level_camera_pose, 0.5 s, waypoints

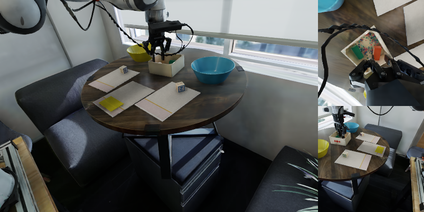R -40 317 809, -5 100 1, -93 -5 -37, 45. Camera 382, -7 60 80, 99 11 0
R490579452495600501407495463045

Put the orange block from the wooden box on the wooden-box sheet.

R491586452491600496408491462044
